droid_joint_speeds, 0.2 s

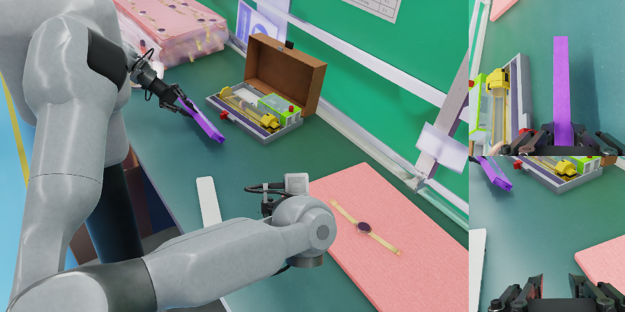R joints 75 -38 -118 109 23 -10 -67, 327 -295 126, 34 69 -64, 90 -44 0, 32. L joints 38 -8 48 -121 9 12 -6, 349 196 64, 60 -49 -63, -72 1 -69, 20. Camera -64 -776 793, 38 65 -66, 87 -50 0

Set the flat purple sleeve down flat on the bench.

[0.00, 0.00, 0.00, 0.00, 0.00, 0.00, 0.00, 0.64, 0.07, -0.16, 0.06, 0.16, 0.09, 0.00, -0.12, 0.88]
